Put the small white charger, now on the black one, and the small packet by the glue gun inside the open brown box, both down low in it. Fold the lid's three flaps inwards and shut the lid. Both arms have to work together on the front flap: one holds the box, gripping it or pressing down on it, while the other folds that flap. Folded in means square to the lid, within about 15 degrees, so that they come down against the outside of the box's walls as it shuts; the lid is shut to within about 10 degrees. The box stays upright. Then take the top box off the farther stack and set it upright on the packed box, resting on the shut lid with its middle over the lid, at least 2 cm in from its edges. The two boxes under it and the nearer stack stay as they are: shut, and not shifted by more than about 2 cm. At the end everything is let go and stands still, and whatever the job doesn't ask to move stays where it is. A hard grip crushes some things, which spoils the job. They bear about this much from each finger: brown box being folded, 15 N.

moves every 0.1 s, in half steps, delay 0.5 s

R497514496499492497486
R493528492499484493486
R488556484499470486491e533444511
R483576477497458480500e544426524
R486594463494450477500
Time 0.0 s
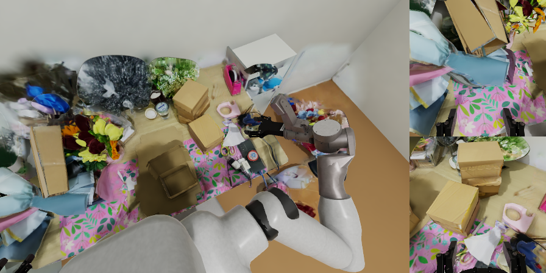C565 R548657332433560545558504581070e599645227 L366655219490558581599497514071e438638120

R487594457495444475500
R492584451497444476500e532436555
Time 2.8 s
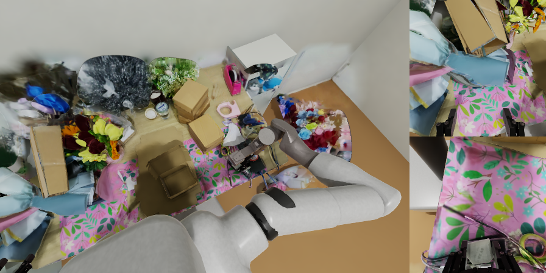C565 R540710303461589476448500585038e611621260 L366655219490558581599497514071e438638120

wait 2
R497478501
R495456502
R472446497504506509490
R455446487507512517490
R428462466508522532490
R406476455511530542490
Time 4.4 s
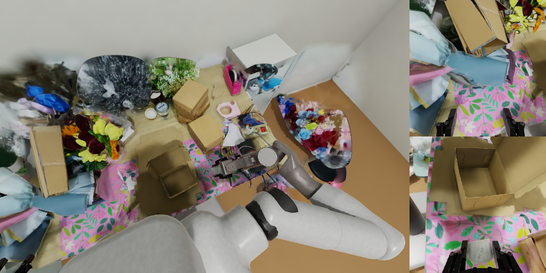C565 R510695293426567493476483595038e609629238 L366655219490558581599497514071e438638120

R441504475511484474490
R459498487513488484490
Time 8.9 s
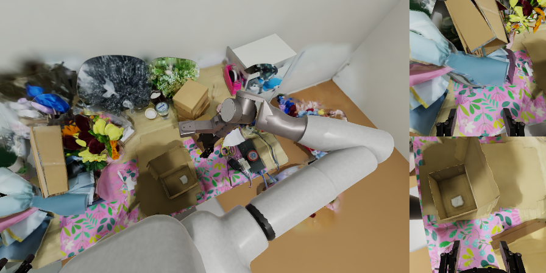C565 R501667313456590494488501599061e602599284 L366655219490558581599497514071e438638120

R574540594499560502500
R564558593491560495500e500562555
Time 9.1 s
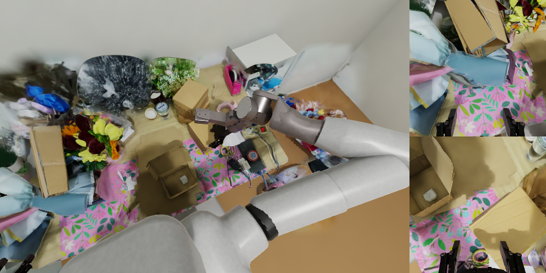C565 R512669325455589509514497599061e605588274 L366655219490558581599497514071e438638120

R527578580476552490500e486602594
R504592573465544486500
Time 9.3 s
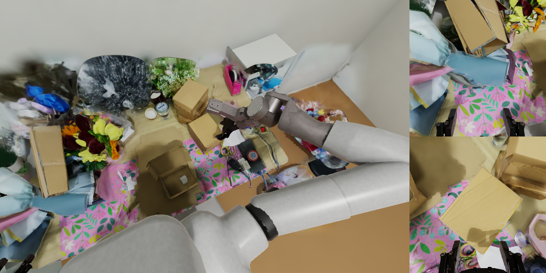C565 R521671335457587523537494593061e606585269 L366655219490558581599497514071e438638120

R484586564467534489500
R482582551469530490500
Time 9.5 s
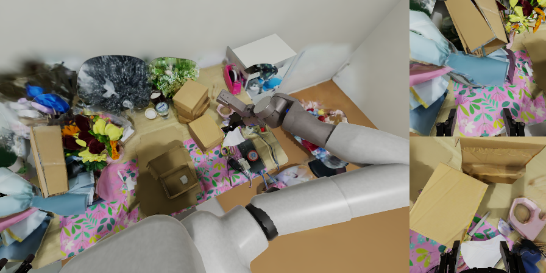C565 R530674346462586534557493582061e606587269 L366655219490558581599497514071e438638120

R486572531477520492500
R484564517484510496500
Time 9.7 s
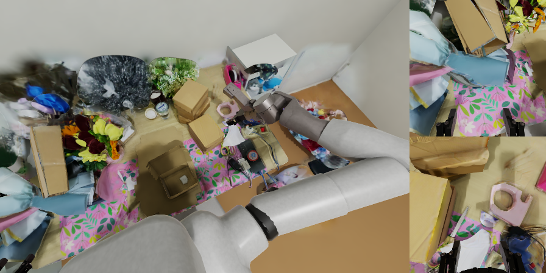C565 R537681355474589537574494567061e605594276 L366655219490558581599497514071e438638120

R496556503489504494500
R497550496493500496500
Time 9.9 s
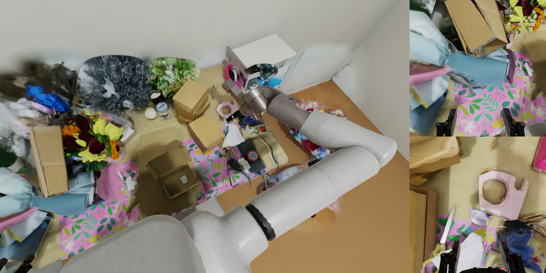C565 R538690362484595528583497556061e601607287 L366655219490558581599497514071e438638120

R500528496
R500512496
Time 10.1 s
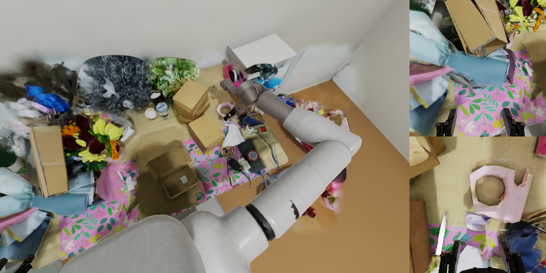C565 R537699366491598519588499547061e595618295 L366655219490558581599497514071e438638120

hold
hold
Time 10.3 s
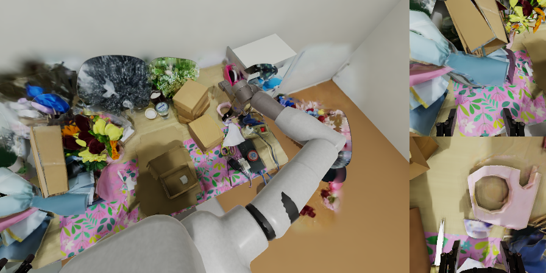C565 R536705368493599515590500544061e591623298 L366655219490558581599497514071e438638120

R500518500496500498500
R504532502493500496500
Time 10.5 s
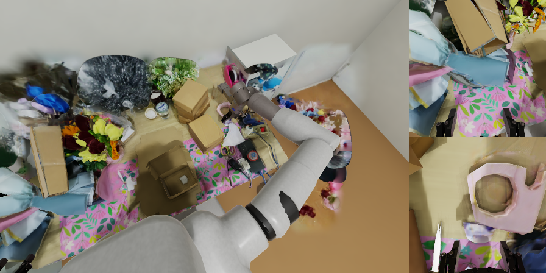C565 R536709367494599513590500544061e590625299 L366655219490558581599497514071e438638120

R500532500495500497500
R497524501
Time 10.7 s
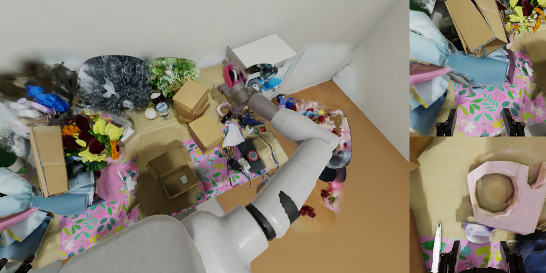C565 R536709367494599513590500544061e589626299 L366655219490558581599497514071e438638120

R498522499
R501522498e496490507
R499514497e499488506
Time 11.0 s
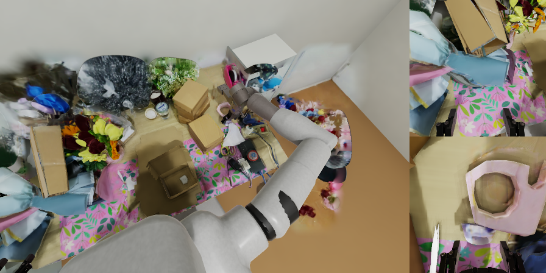C565 R537711367495599511590500544061e589627300 L366655219490558581599497514071e438638120

hold
R503502499500500500487
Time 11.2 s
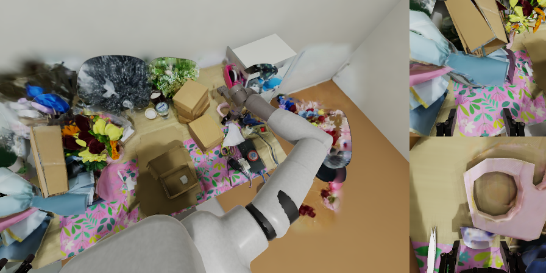C565 R537714368496599510590500544061e587628301 L366655219490558581599497514071e438638120

R503502499500500500487
R501502498498500499492
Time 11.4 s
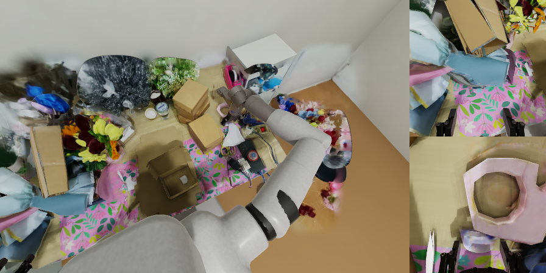C565 R536717367495599509590500544061e587628301 L366655219490558581599497514071e438638120

R501502498498500499494
R501502498500500500494
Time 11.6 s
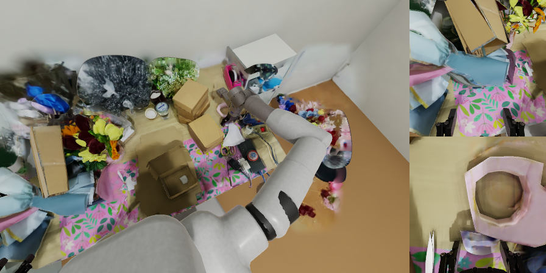C565 R536717367495599510590500544061e586627302 L366655219490558581599497514071e438638120

R501502498500500500494
R501502498500500500504
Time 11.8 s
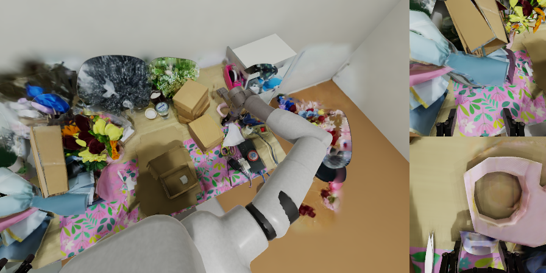C565 R537717368495599510590500544054e587627302 L366655219490558581599497514071e438638120

hold
hold
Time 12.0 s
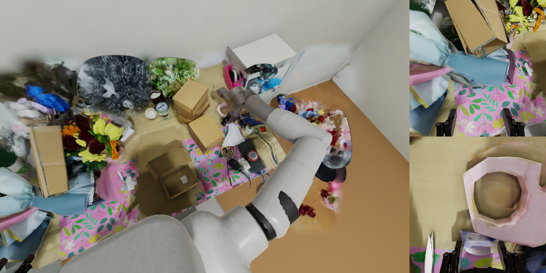C565 R537717368495599510590500544054e586627302 L366655219490558581599497514071e438638120

hold
hold
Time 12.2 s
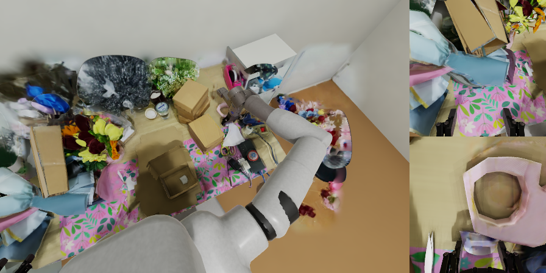C565 R537717368495599510590500544054e586627302 L366655219490558581599497514071e438638120

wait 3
R500480500502500501500
R499458502505500503500
R497424505512498507500
R494404506518498509500
R491392484521490516500 Le501484494
R484388458523480521500 Le502480492
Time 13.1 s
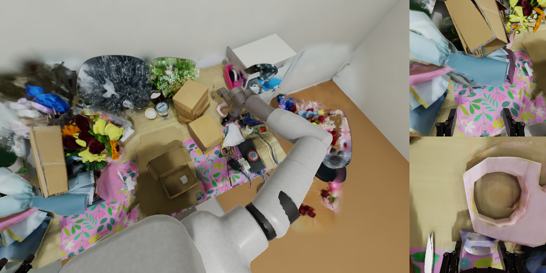C565 R537717367495599510590500544054e587627301 L366655219490558581599497514071e438638120

R485390435522472523500
R481394422521468525500
